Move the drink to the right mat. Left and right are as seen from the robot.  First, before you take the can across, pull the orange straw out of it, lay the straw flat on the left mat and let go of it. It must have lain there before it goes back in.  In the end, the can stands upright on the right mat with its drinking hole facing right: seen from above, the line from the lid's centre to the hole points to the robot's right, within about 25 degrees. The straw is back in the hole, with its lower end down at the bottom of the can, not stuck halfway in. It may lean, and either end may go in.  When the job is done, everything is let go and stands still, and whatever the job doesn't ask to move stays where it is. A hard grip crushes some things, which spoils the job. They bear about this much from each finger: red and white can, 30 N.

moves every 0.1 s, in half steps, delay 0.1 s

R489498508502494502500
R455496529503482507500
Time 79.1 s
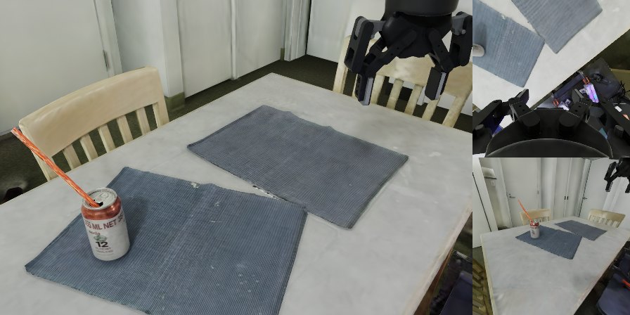C533 R557556370500600500599500516085

R401494557508460515500
R338494587515434523500
R269496608519410532500
R303500587518424527500
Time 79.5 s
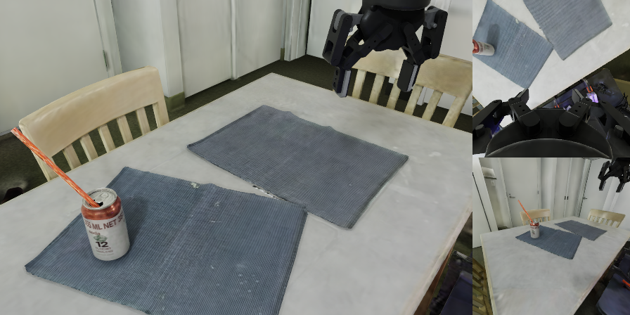C533 R547555376495600503595504530085

R257508588521410532500
R216522577527398535500
R266520557524416528500
R226534542529404533500
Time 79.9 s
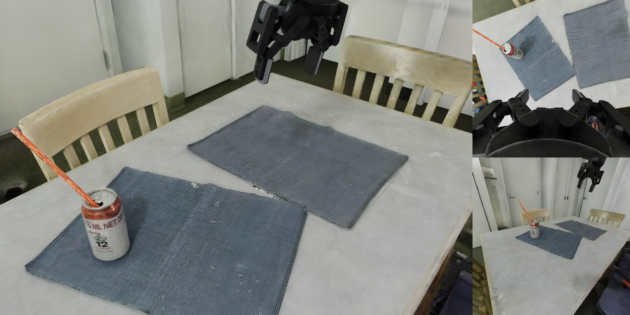C533 R518555387479598507576512563085

R298530523520428524500
R261542509526416529500
R242554490529410531500
R292548486524428524500
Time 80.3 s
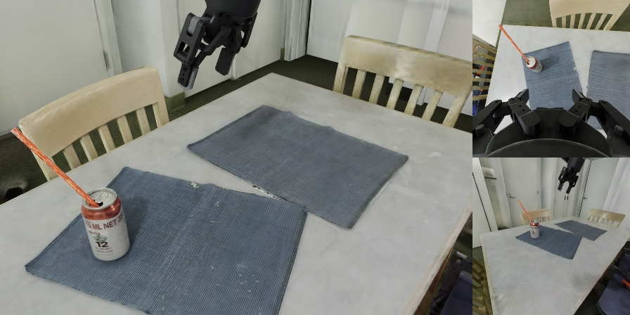C533 R489559392465593507548511587085

R288554473526426527500
R312554463524434524500
R346548465521446520500
R391536472514462514500
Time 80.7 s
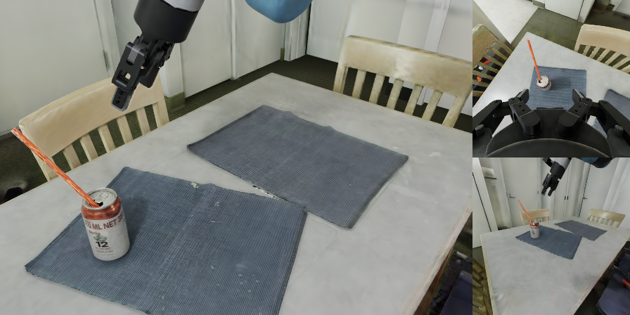C533 R463565390453588505518504598085

R433524479509476508500
R465516488503486505500
R483510493502494502500
R493506495
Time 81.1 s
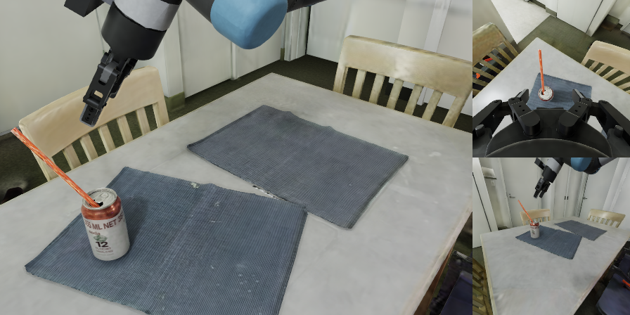C533 R453568387448586503505500600085

R496506497
R498504498
R500504498
hold
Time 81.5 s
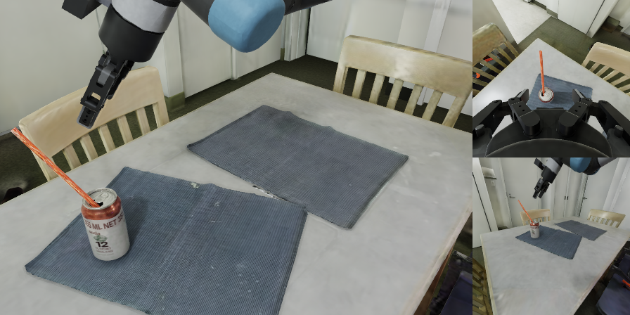C533 R452568387448585503505500600085

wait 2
R478538486
R435604461500504498500
R416636446500506498500
R425620451500506498500
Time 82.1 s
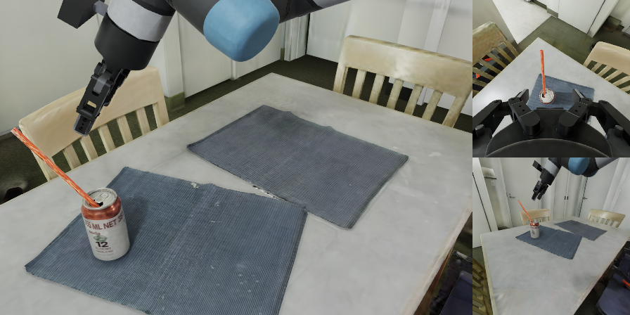C533 R449573385448585503505500600085

R447586463
R471550479
R486524490
R492510497
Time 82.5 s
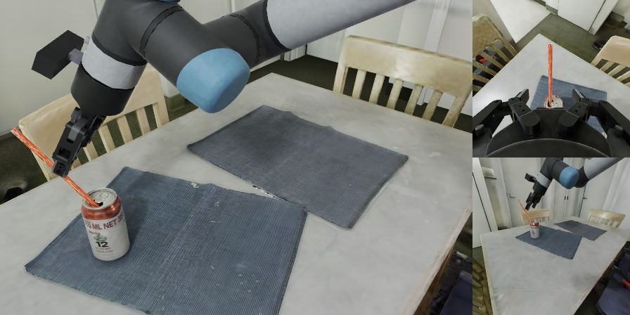C533 R442585380449586504507500600085

R496504499
hold
R502494502
R502492502
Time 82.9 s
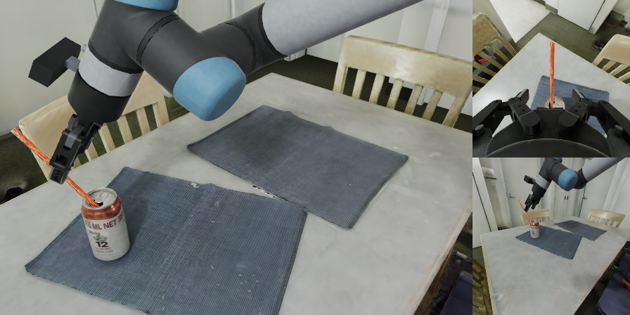C533 R441587379449586504507500600085

R502492502
R502494502
R502494502
R502494502
R500496502
hold
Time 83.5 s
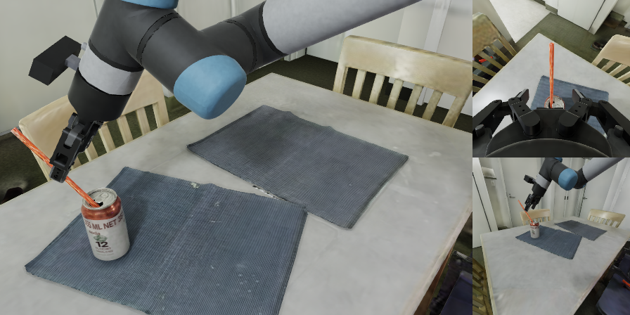C533 R441586379449586504507500600085

hold
hold
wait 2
R496510499500500500460
R490518500500500500460
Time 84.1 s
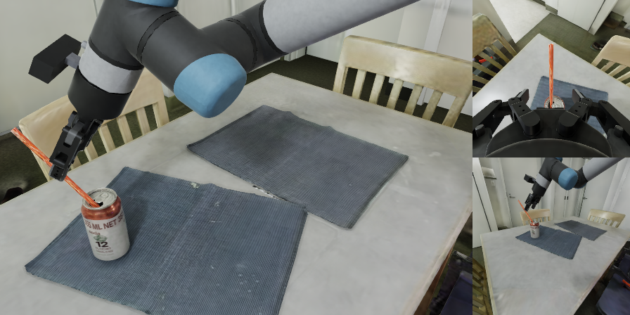C533 R441586380449586504507500600085

R486528502500500500460
R482534501
R478540500498500500460
R478542498498500500474
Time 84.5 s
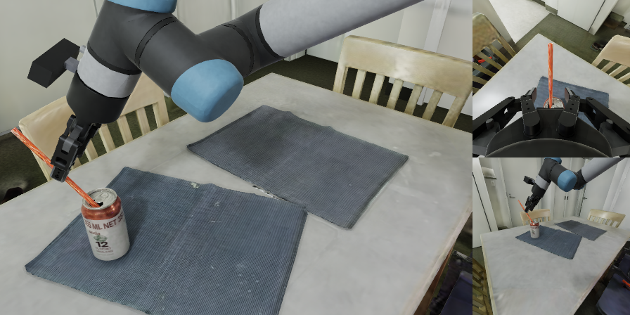C533 R440588380449586504507500600050

R482534499498500500485
R486526498500500498485
R490518496500500498467
R494514497500500498470
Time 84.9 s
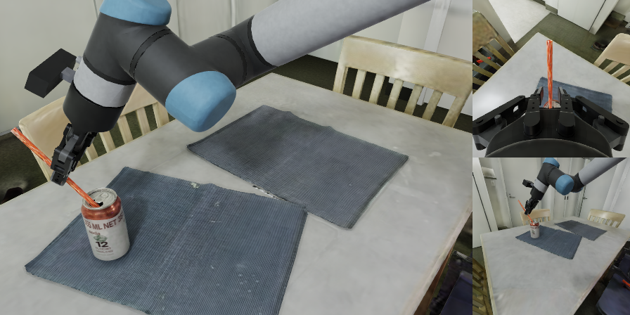C533 R438591380449586504507500600030

R497510495500500500470
R497510495500500500470
R499508496500500500484
R500508498500500500493
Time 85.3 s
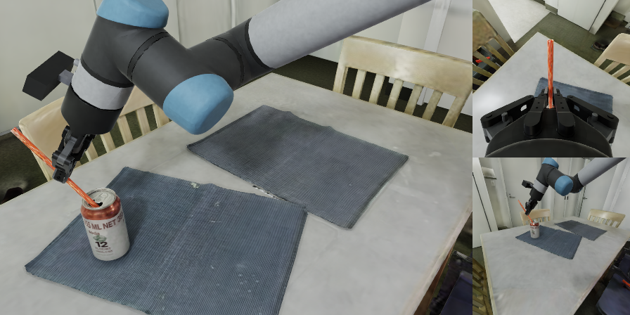C533 R437592380449586504507500600008

R500506498498500500492
R502504498498500500492
R494488499
R486474502
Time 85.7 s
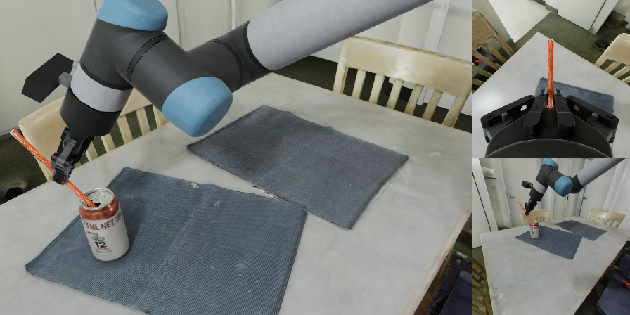C533 R437592380448586504507500600008

R469448503
R455424505
R440398504
R430380505
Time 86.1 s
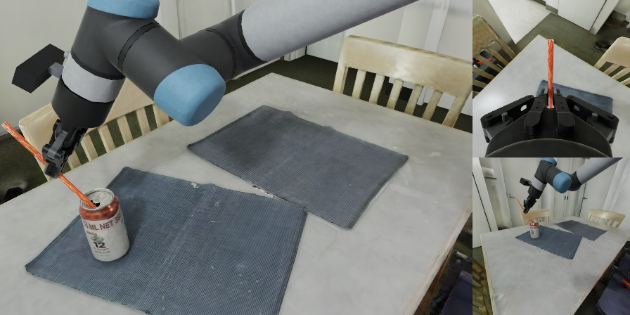C533 R434588380449586503507501600008

R438362506
R449350504
R467342503
R481336503
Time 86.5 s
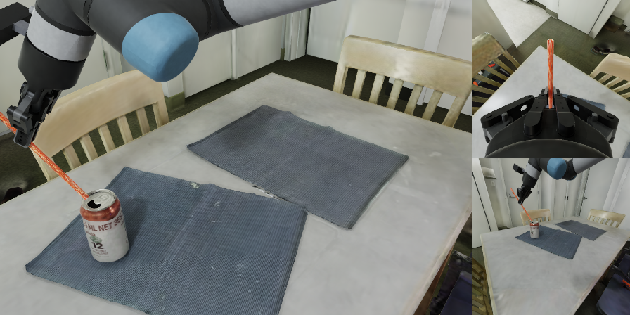C533 R427573380449586503507501600008

R491368503
R496402501
R500436500
R500460500
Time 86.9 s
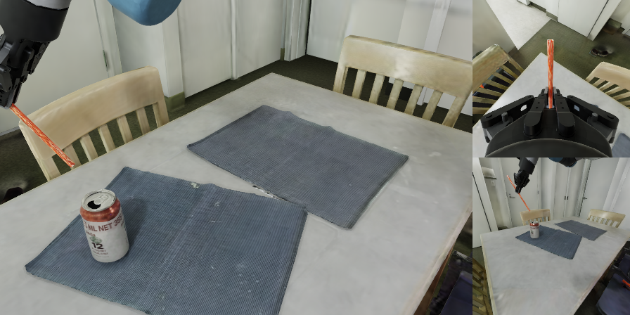C533 R425559381449586503507501600008

R500472500
R500478500
R500482500
R500488500
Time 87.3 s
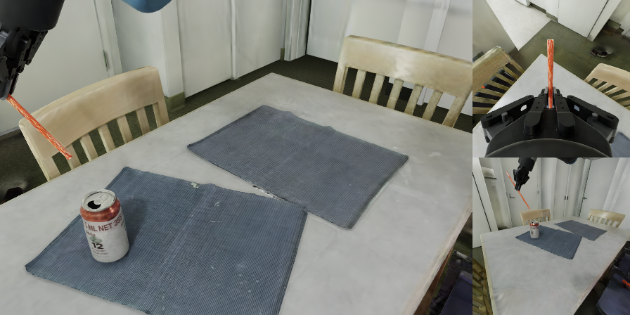C533 R425556381449586503507501600008

R500494500
hold
hold
R500504500
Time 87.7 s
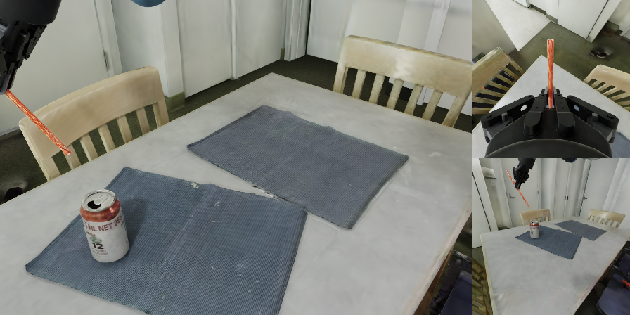C533 R425554381449586503507500600008

R500504500
R500504500
R500504500
R500504500
R500504500
R500504500
R500506500
R500506500
R500504500
R500504500
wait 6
R514528514497504491492
R550600553488518474492
R609698601477538445492
R604684596478536450492
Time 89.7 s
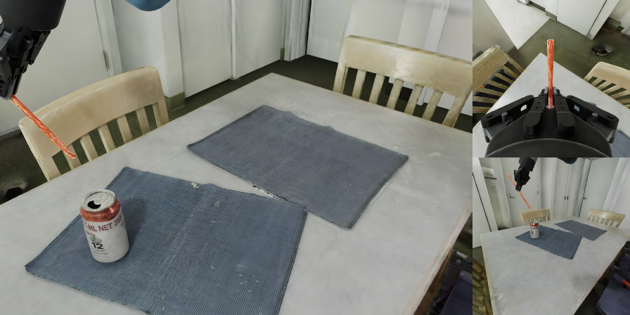C533 R427559383452588503509502600008

R666754623470552426492
R637696593475542441492
R702748604468554422492
R664688578474542439492
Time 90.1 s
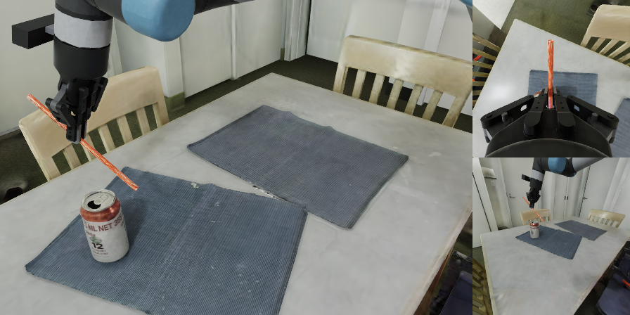C533 R442586396477597499529508595008

R722724577468550422492
R676666553476538439492
R717680548470542426492
R667630532477532445492
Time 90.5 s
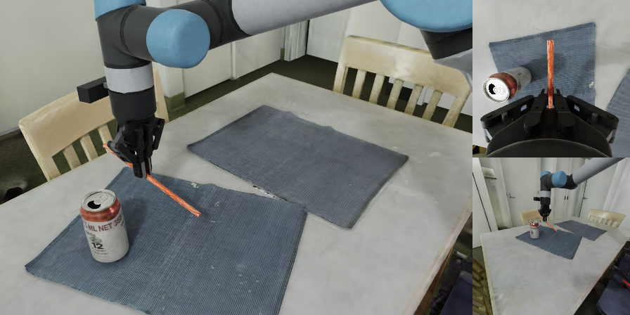C533 R465611405505599489548507587008

R681628524475532441492
R656602515480526450492
R616574511486520463492
R576546506490512476492
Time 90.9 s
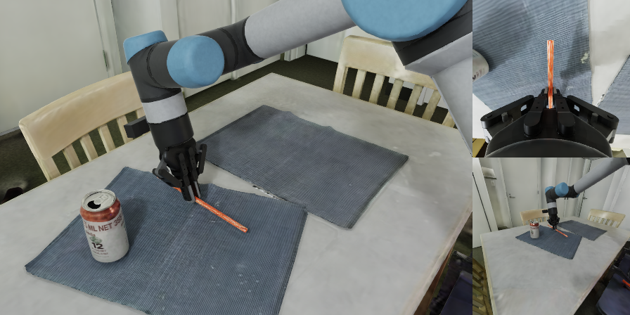C533 R486626408526594477561503579008

R542524505494508487492
R522512504497504493492
R512506502
R506502503
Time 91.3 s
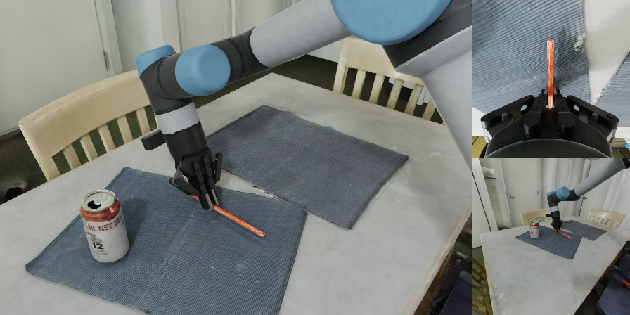C533 R493631408532591473564500577008

R504500503
hold
hold
R498500500
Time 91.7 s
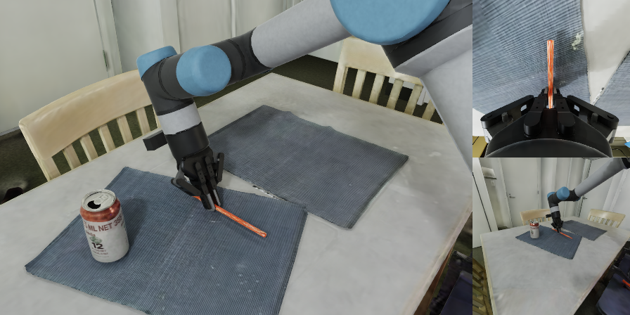C533 R494631408533591473564500577008

R498502500
R498504500
R498506500
R498508500
R498508500
R498508500
R498508500
R498506500
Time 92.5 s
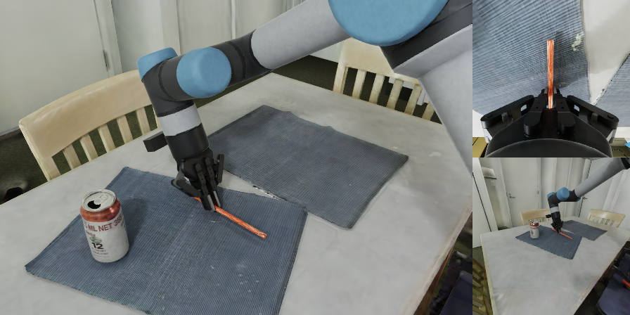C533 R494632409532591473564500577008

R498508498
R498508498
R498508498
R498508498
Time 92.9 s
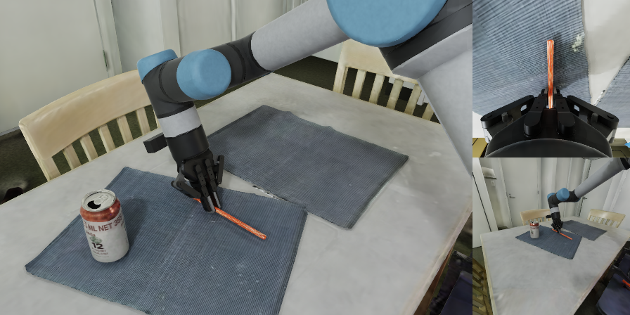C533 R494633409532591473564500577008

R500500500
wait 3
R500498500500500500526
R500498500500500500526
R500496500500500500526
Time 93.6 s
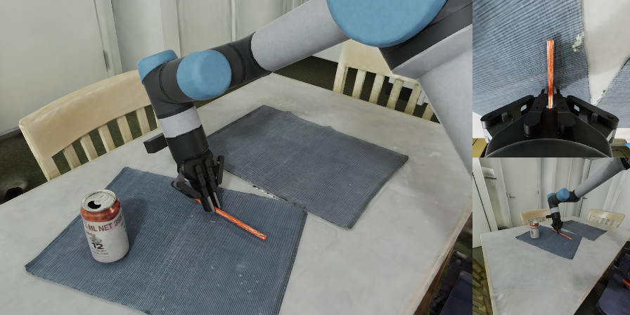C533 R494633409532591473564500577008

R500494500500500500526
R496476497500500500516
R494456497
R474430486507494509540
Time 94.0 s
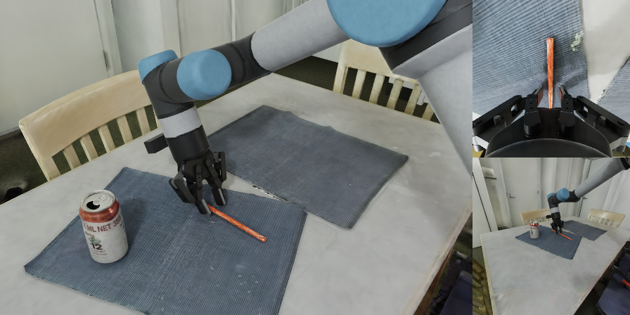C533 R494632408533590472564500577034

R453408476513486520540
R425396461519478530540
R407390448524472538540
R394388440527470543537
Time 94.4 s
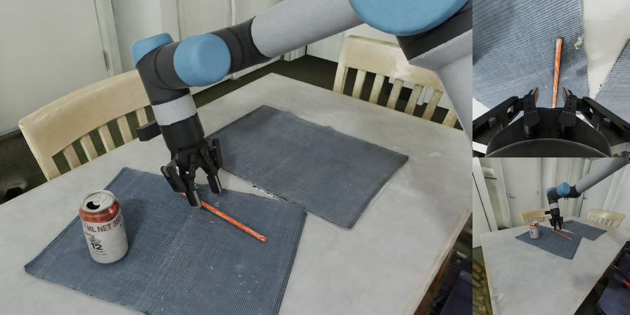C533 R490624406528593477561501579055

R387386433529468545522
R386384431529466547511
R384384428529466547511
R410410445522474536500
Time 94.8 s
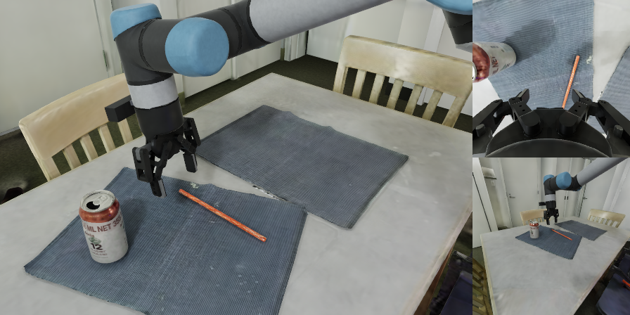C533 R477611399513599491550501586084

R438436459516482525500
R463460476510488516500
R480476487505494509500
R489484492501496504500
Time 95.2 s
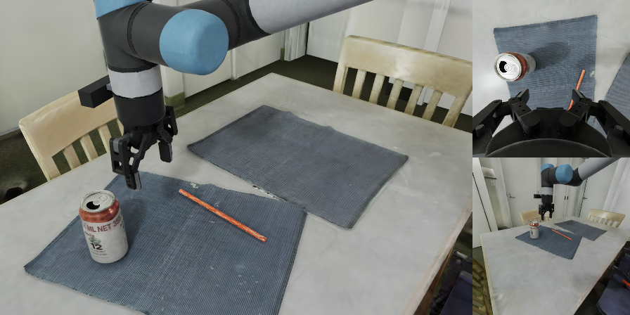C533 R469603394502600499543500590085

R493488493
R495490495
R496492497
R498496500
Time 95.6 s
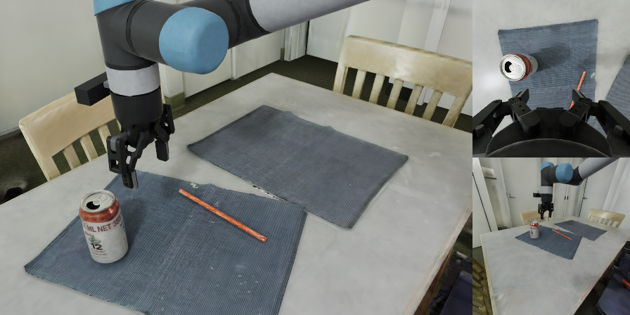C533 R468602393501600500542500591085

hold
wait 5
R491504494500504500500
R463506480500512500500
R426510457500522500500
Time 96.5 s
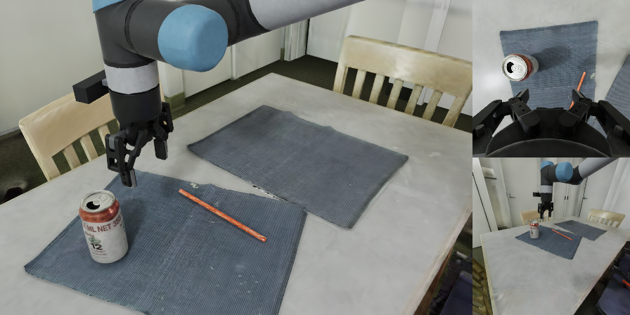C533 R467601393500600500542500591085

R395514436500530500500
R383516424500534500500
R396516428500532500500
R426514445500522500500
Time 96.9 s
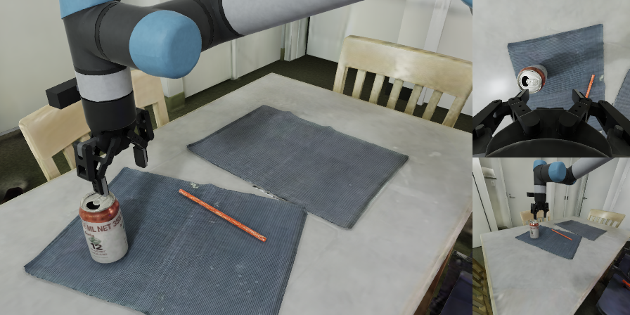C533 R456602387500600500552500586085

R455512464500514500500
R477510480500508500500
R490508488
R495506493
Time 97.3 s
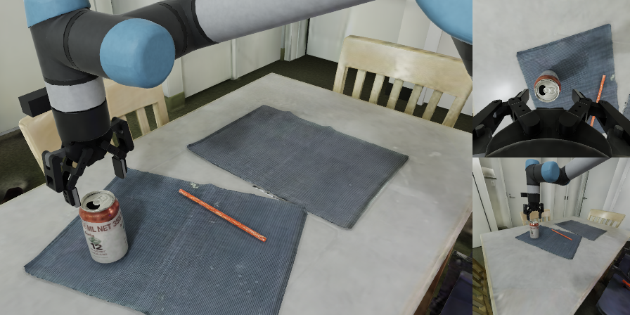C533 R449603382500600500558500582085

R497506495
R498506498
R498504500
hold
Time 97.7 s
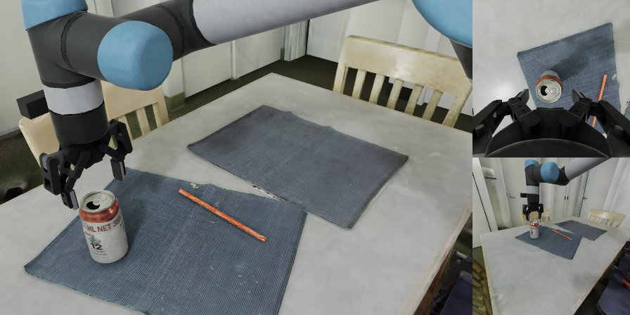C533 R449603381500600500559500581085

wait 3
R499504496
R495512491
R495512491
R497520491
R499524494
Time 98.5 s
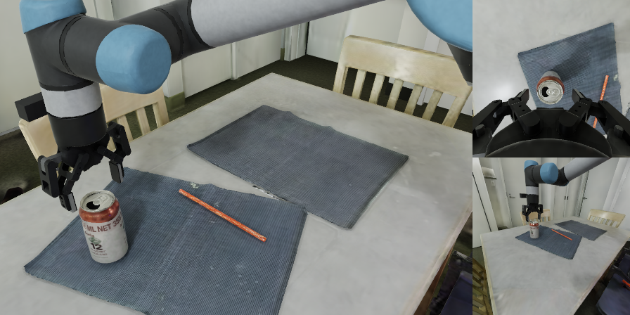C533 R448604381499600500558500581085

R501530496
R503534496
R505536497
R505536497
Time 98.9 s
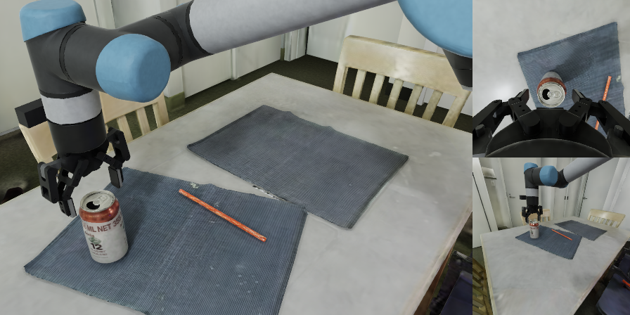C533 R448607381499600500558500581085

R505534497
R505532497
R505526497
R505522497498498498478
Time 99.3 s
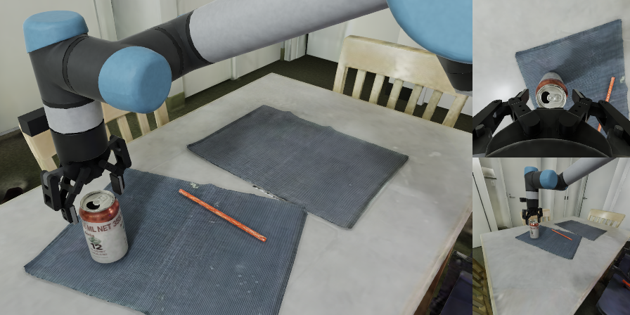C533 R448610381499600500558500581085

R505518497498498498478
R505514497500498498478
R505510497
R504506499500500498492
